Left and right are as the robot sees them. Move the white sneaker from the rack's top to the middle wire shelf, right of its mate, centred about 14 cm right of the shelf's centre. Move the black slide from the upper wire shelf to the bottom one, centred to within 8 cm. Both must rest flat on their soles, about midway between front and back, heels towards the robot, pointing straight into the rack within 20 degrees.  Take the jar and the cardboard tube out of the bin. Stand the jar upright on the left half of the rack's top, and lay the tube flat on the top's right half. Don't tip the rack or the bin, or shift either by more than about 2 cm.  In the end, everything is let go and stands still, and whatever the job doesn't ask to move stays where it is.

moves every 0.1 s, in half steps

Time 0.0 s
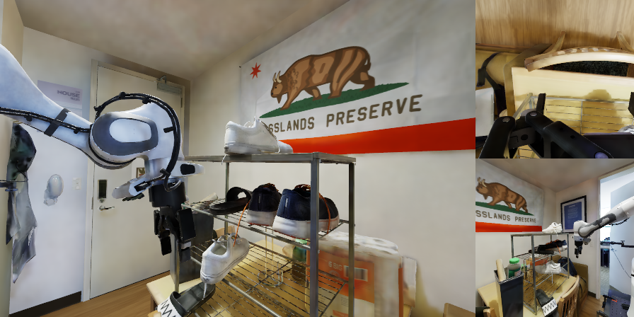C499 R469554356517598490432519571088e361464295

R506498507504500501460
R513498512511500504460
R531494530524502509460
R551490547537502513465
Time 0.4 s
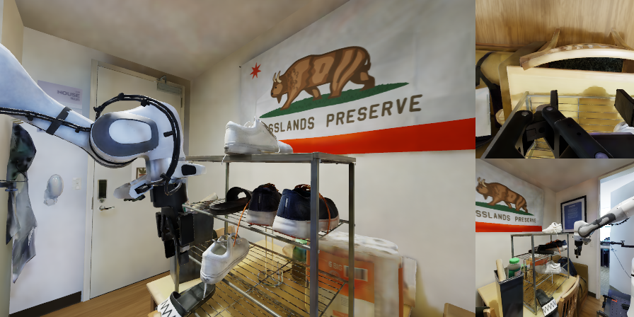C499 R470554358515599496433513573060e362464295

R573482569554504515475
R589478586565504519485
R591470604573508516495
R589462614574510513500
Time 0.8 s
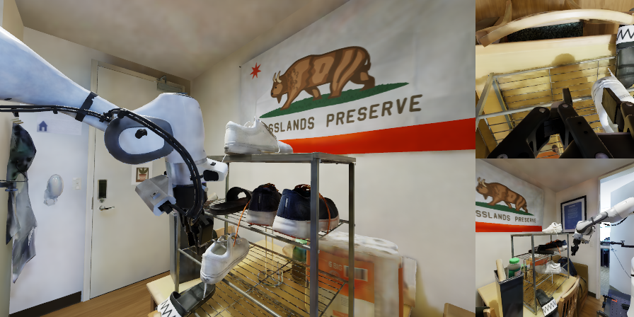C499 R479551369506595530437480575040e370464297

R573452626575514507500
R559442635574518501500
R537432641573524495500
R519424643572528491500
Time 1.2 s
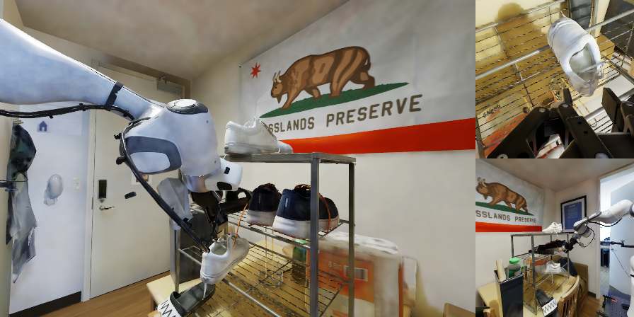C499 R487542390510576564446450568040e376464300

R499418645569534488500
R483420636566536484500
R478444592544528487500
R471446579540526488500
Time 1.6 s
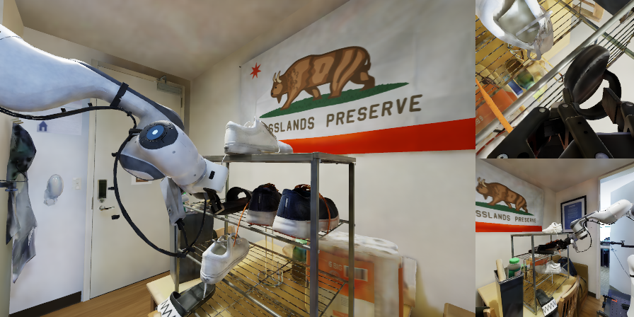C499 R486532411526551582454432557040e376464301

R476442570538526488500
R481448555532520489500
R486450552526518488500
R494450550524518489500
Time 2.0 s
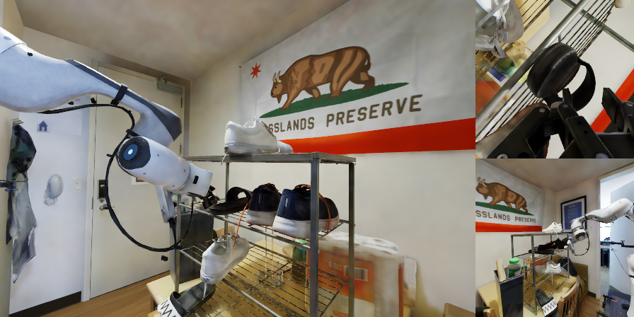C499 R482526421536535586457424549040e376464302

R499456543520516490500
R502466538514514491500
R508480529507510493500
R510486520503508493500
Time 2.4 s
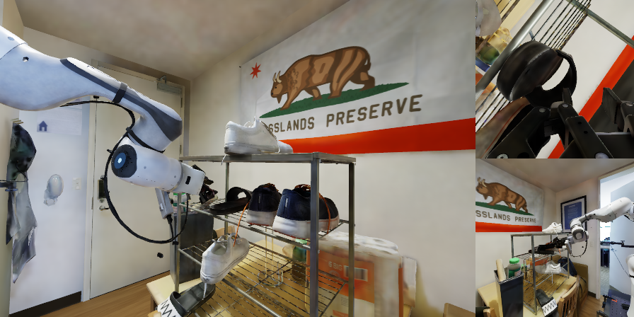C499 R480521426542526587458421544040e376464303

R513492514501506494500
R514494507499506496500
R513494503499504496500
R513494503
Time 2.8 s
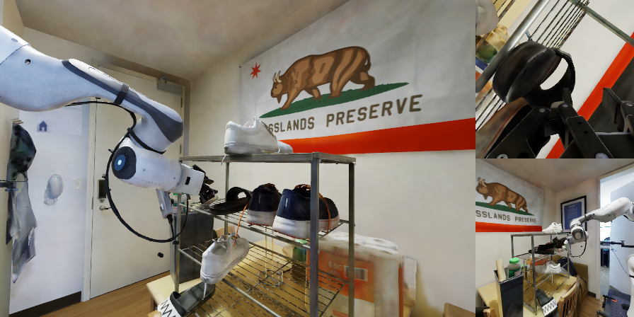C499 R480521427543525587458421544040e376464304

R513494503
R511494502
R509498502
R504500501
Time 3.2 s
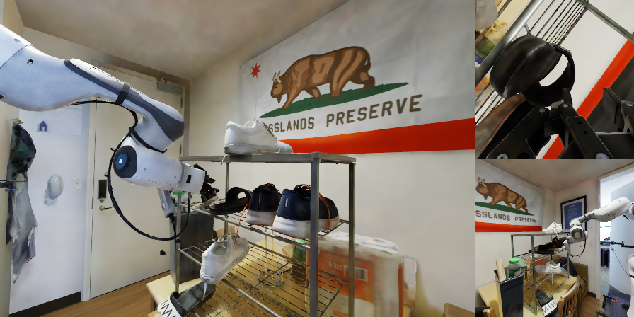C499 R481520427544525586457421544040e376464305

hold
hold
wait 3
R502500508
R506504517
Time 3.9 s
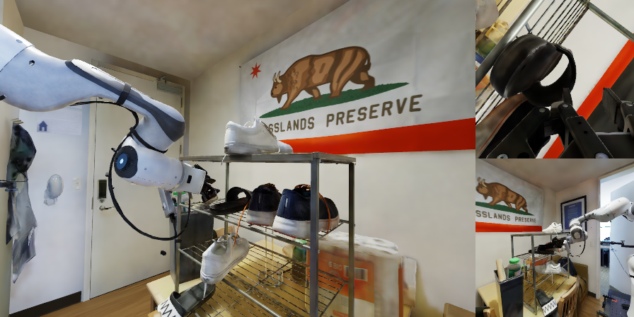C499 R482520427544525586457422545040e377464306

R519510541
R532518565
R545526589
R555534607498498500500
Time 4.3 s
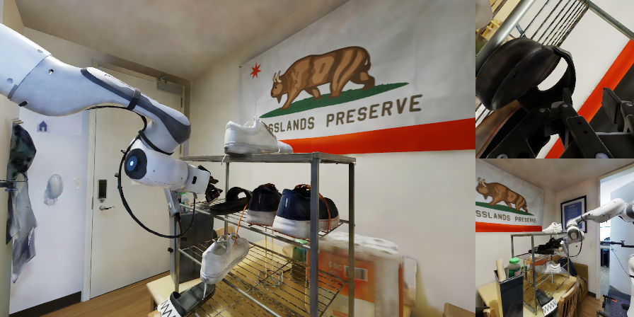C499 R484522435544525586457422545040e380465313

R557534609
R558532604
R552526591
R545518579
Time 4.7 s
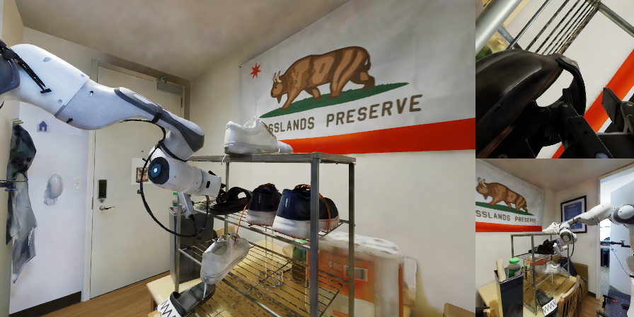C499 R491528448544526586456423546040e387469326

R535510562
R527504550
R519500535
R513498524
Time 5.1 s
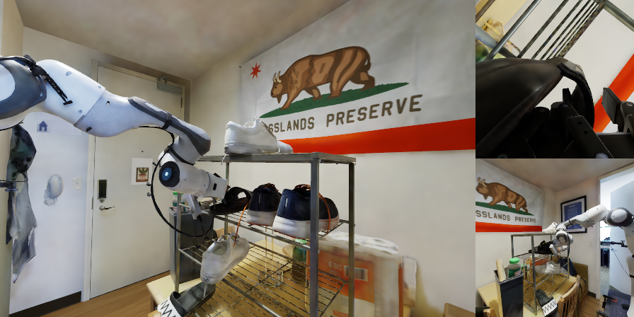C499 R495529454544526586455423546040e391472332

R508496517
R504494509
R502494508
R501494506
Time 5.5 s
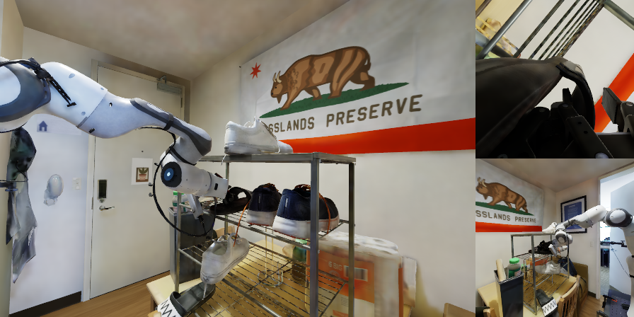C499 R496529456544526586455423546040e391472333

R501496504503502504460
R501498504501500504460
R499500504500500502463
R498502502500500502474
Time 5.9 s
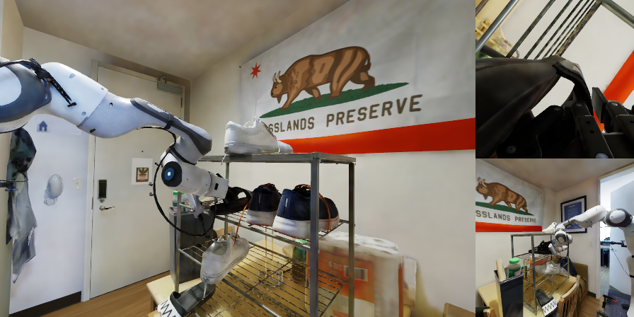C499 R496529456544525586457422545013e391472334

R498502502498500500484
R498500502498500500490
R498500502498500500490
R498502502498498500491
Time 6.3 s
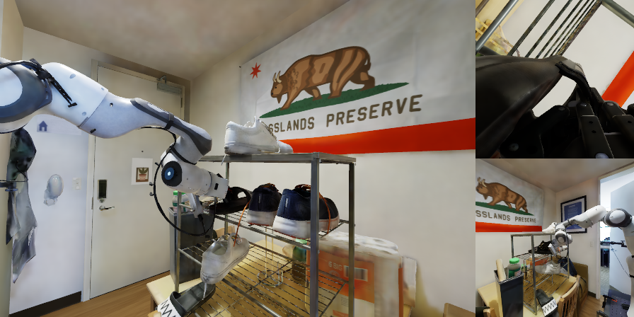C499 R496529456544526586458422545009e391472334

hold
hold
hold
hold
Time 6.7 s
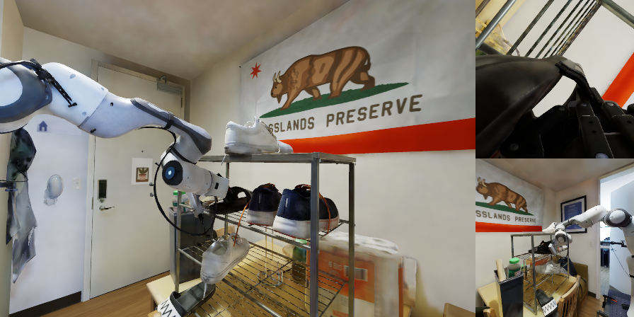C499 R496529456544526586457422545009e391473334

hold
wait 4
R495494495
R492488489
R485480475
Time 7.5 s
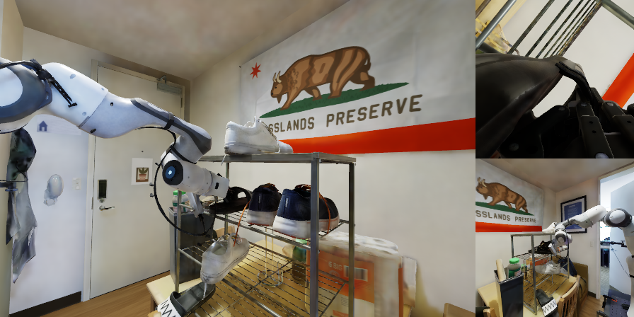C499 R496529456543526586457422546009e391472333

R478472462
R463464430
R447458401
R433450373
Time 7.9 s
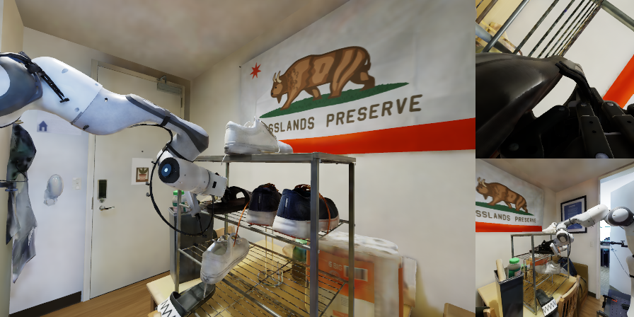C499 R493528451543528586458422547009e389470329

R423446355
R412446341
R404452332504500499491
R395460326502500500491
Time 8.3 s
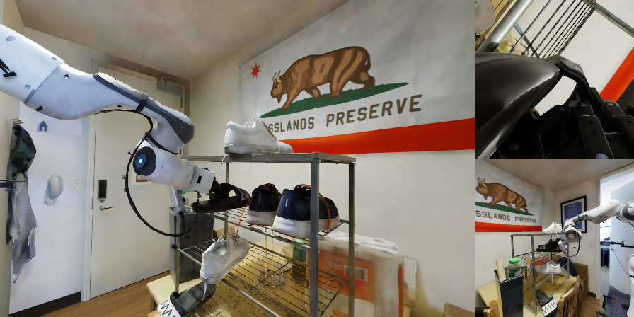C499 R485523434544529585460422548009e380465313

R385466321502500502491
R379470319503498504491
R377472319503498504491
R382474332503498504491
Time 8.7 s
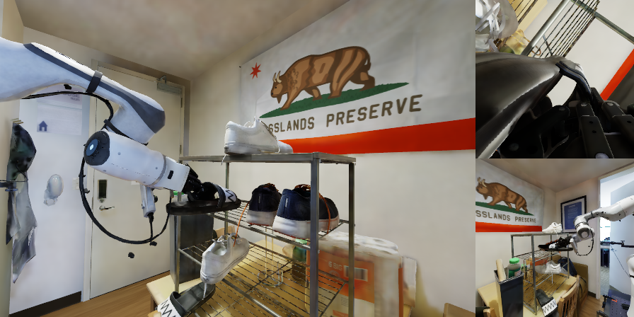C499 R472520412545533583463422551009e368465291

R387476348505498503491
R402480379507496503491
R417486403507496503491
R434492426507496503491
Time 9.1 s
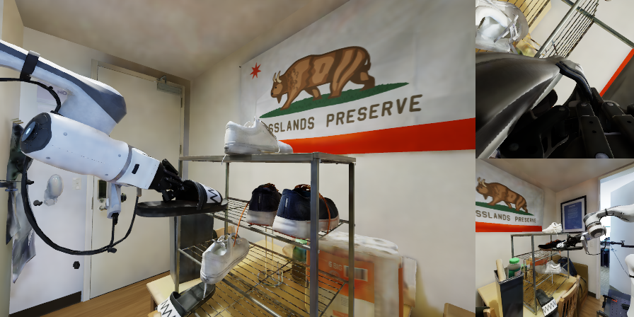C499 R462518396545534583464422551009e360471271

R447496443506496501491
R459498459506496501491
R469500468506496501491
R477500476504496499491
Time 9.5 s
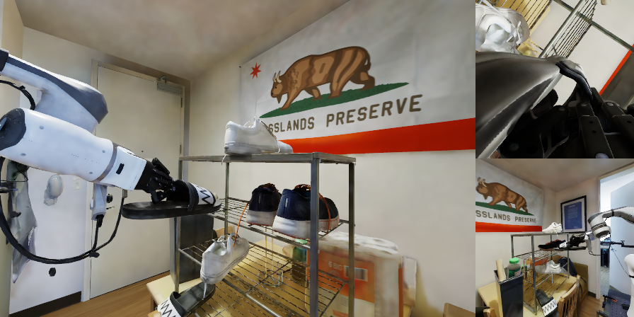C499 R458517391544533583465421550009e358476262

R482500481
R484498483
R485498485
R487498484
